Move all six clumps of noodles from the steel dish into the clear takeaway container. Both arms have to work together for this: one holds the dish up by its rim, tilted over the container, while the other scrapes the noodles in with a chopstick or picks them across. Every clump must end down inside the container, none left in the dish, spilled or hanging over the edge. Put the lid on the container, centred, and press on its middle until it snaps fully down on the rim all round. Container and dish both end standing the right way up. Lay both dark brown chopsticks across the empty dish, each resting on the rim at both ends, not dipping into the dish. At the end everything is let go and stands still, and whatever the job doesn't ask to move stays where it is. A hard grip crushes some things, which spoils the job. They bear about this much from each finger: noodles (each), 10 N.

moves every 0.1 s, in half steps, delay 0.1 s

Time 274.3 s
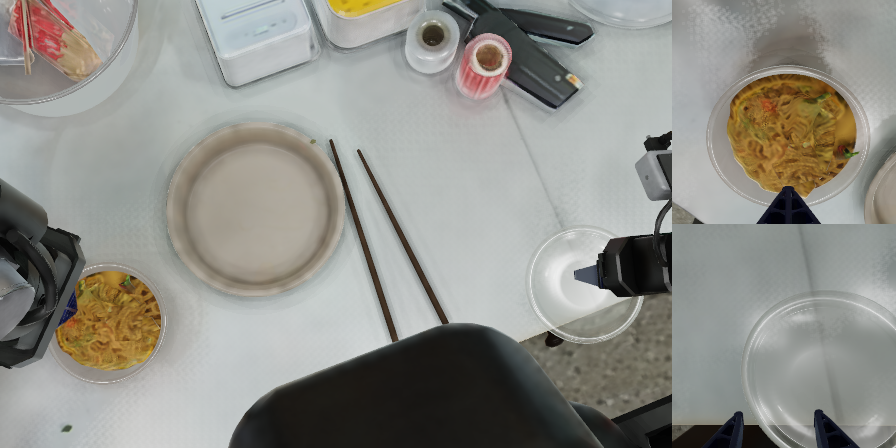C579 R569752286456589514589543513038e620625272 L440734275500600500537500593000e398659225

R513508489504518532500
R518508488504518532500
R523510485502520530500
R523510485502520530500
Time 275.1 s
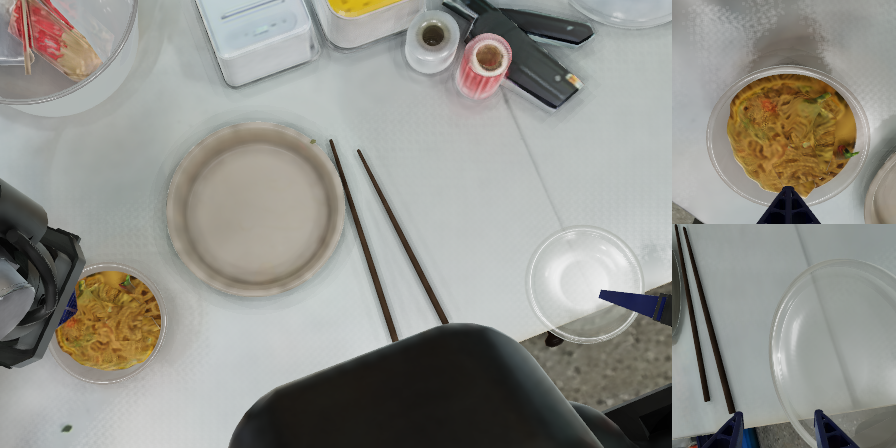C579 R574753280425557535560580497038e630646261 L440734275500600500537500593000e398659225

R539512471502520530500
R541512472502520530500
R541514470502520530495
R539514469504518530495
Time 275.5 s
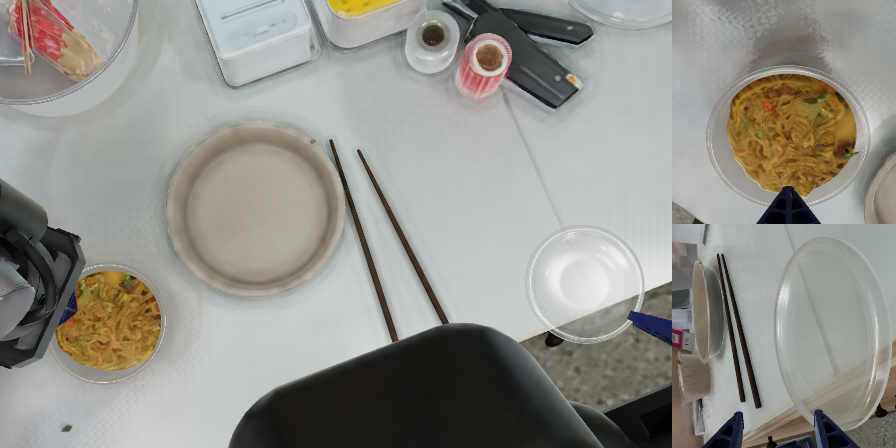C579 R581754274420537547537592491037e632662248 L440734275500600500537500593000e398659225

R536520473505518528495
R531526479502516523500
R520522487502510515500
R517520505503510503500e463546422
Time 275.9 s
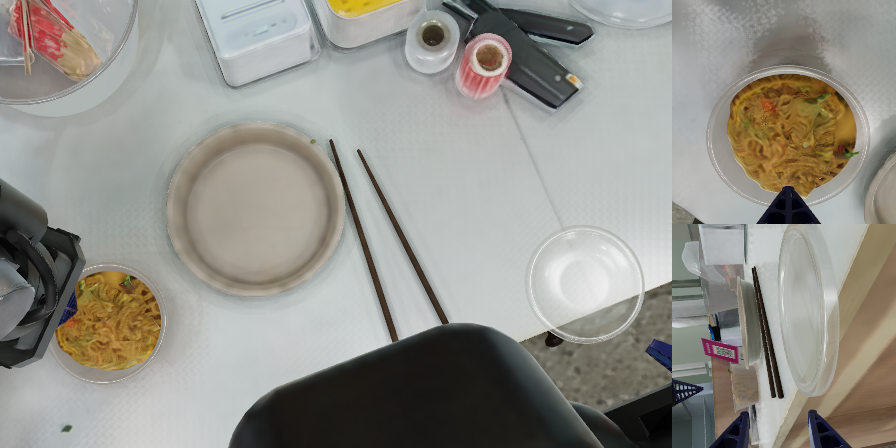C579 R585758267419519555516598488031e627681234 L440734275500600500537500593000e398659225

R516520517504508499500e472532457
R506518514
R503514511
R502512509
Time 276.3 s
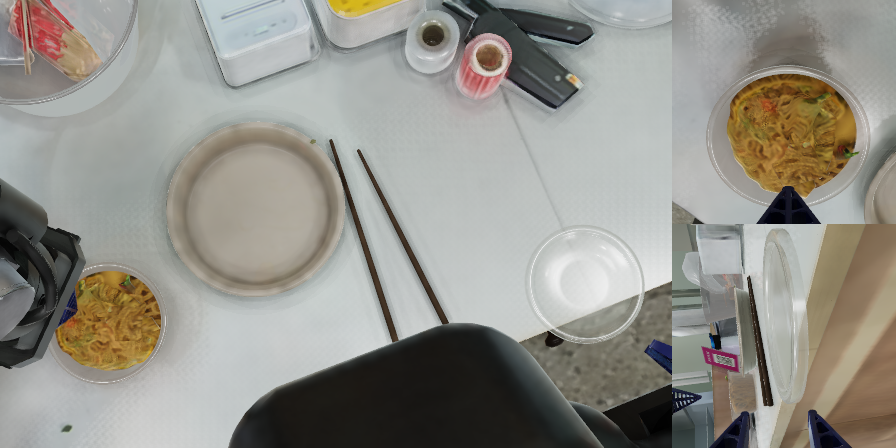C579 R586762268421519558515598489031e622688224 L440734275500600500537500593000e398659225

R500512508
R500512508
R500512506
R501508504
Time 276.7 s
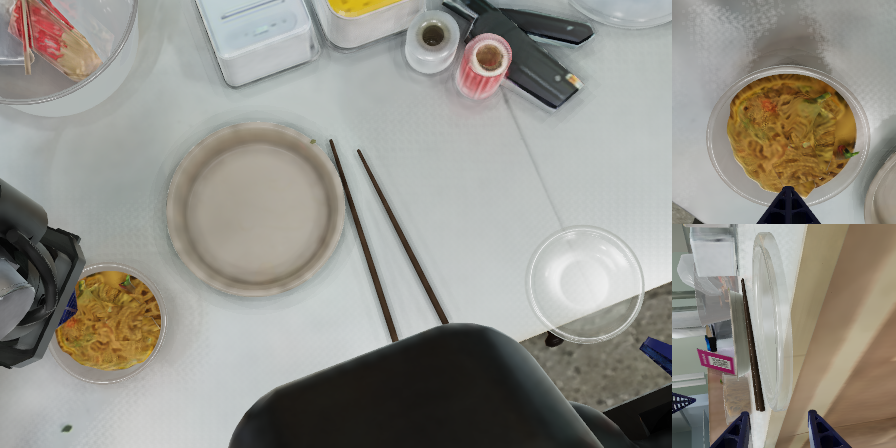C579 R586764269421519559515598489031e620691224 L440734275500600500537500593000e398659225

R501504502
R501502502
R503500503
R503500503
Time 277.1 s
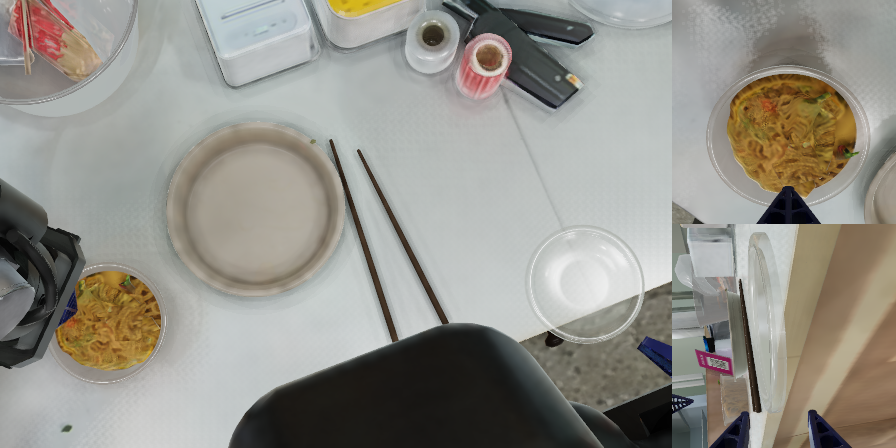C579 R586765269421519559516598489031e619691224 L440734275500600500537500593000e398659225

R503500503
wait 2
R486502513500500500500
R471504523
R464504525
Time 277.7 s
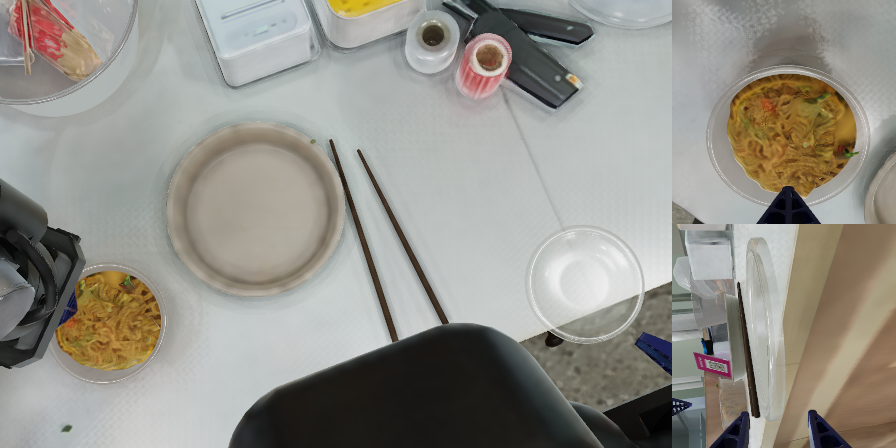C579 R584766271422520559516598489031e620691224 L440734275500600500537500593000e398659225

R467504524
R481502516500500500484
R495498505500500500484
R500500500500500500492
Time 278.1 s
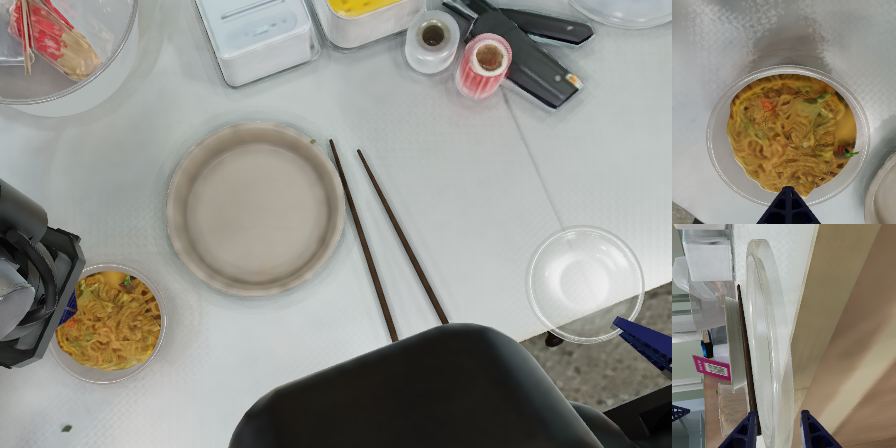C579 R579766275421519559516598489020e620691224 L440734275500600500537500593000e398659225

hold
hold
hold
R500500500500500500484
R500500500500500500484
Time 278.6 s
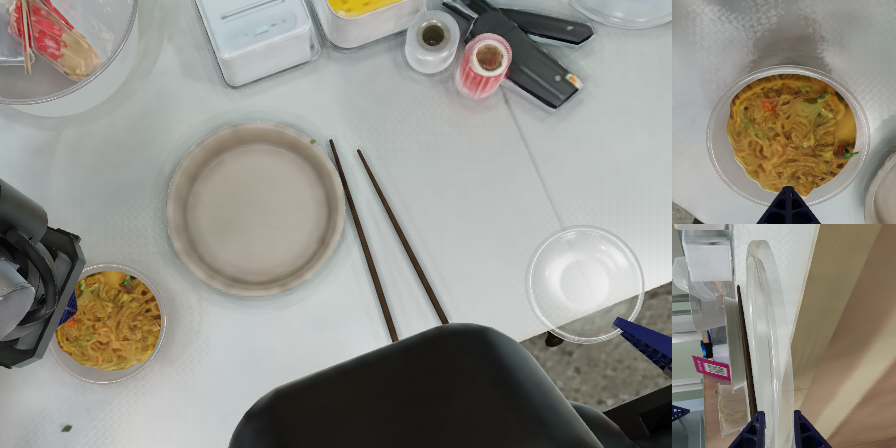C579 R579766275421519559516598489013e620691224 L440734275500600500537500593000e398659225

R500500500500500500491
R500502500500500500492
R500502500500500500492
R500484500
R500466500
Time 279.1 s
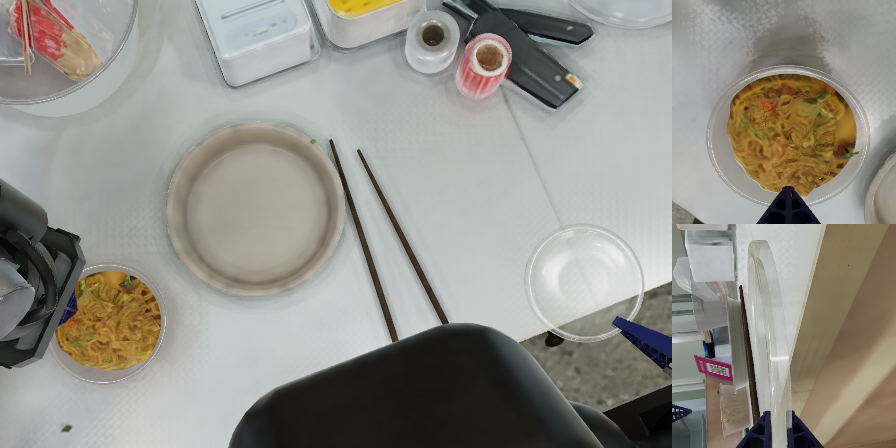C579 R579766275421519559515598489009e621690223 L440734275500600500537500593000e398659225

R494446500
R485440500500500500493
R479444501502500501494
R477450500501500502494
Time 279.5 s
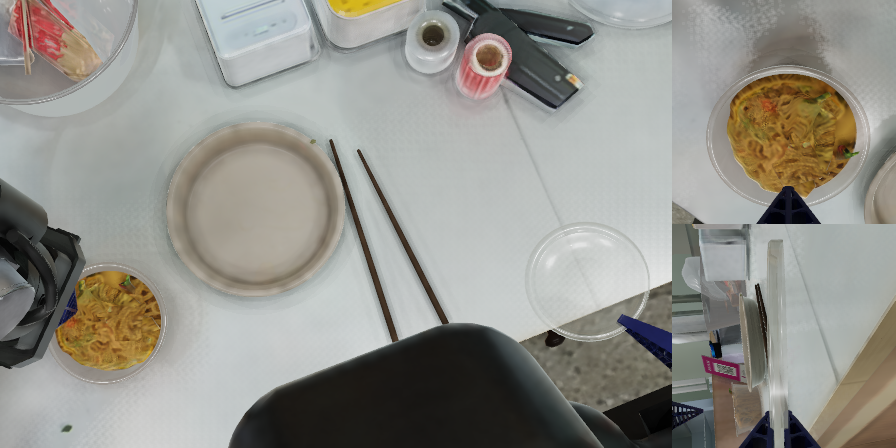C579 R577756275422520559516598488007e625680220 L440734275500600500537500593000e398659225

R485470500
R496488501
R499496504
R499496502
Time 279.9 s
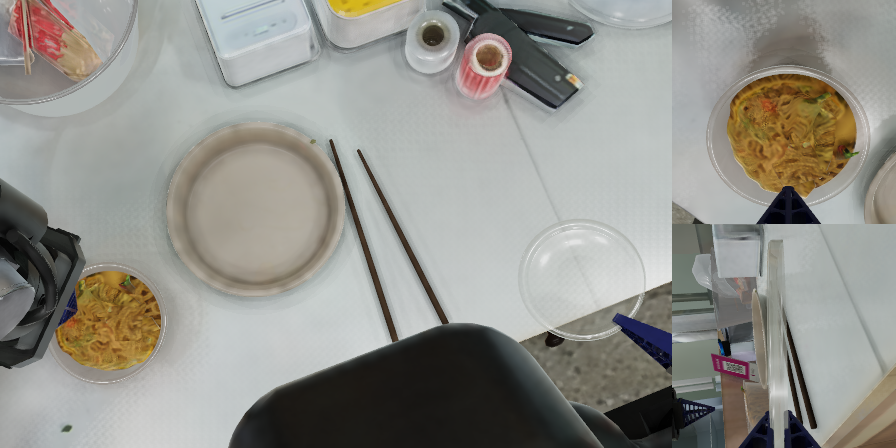C579 R575752275422520559516598488007e627675219 L440734275500600500537500593000e398659225

R499496502
R499496502
R499496502
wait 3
R473494499500492500494
R446490500501486498494
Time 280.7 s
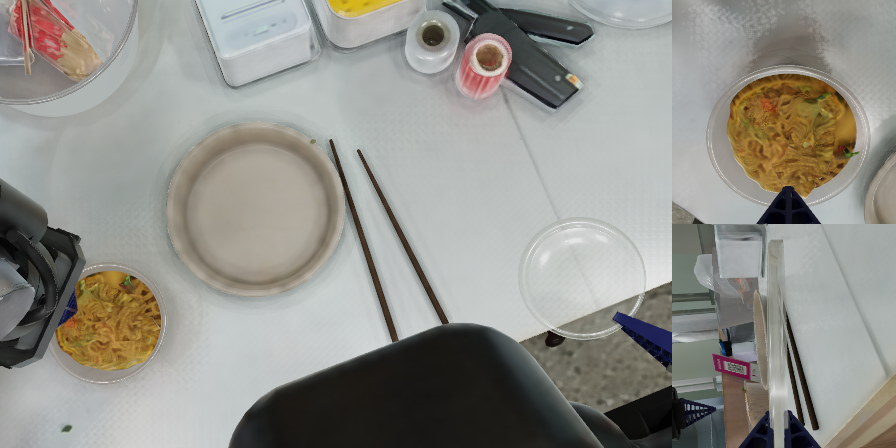C579 R574751275421519558516598489007e627674219 L440734275500600500537500593000e398659225

R430488498500484500494
R427486495498482499494
R426486497498480499494
R452490499499488502494
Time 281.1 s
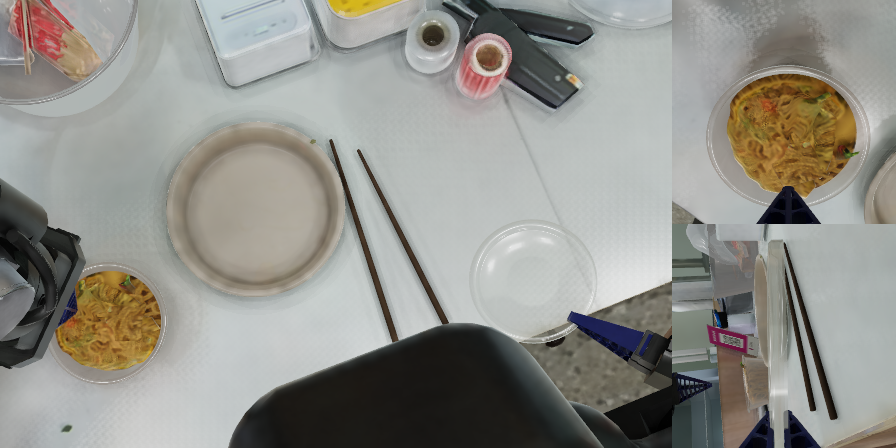C579 R561749275415521548519598491007e629672222 L440734275500600500537500593000e398659225

R452490499499488502494
R436492497499484498494
R424484498498482499494
R451490497498488501494
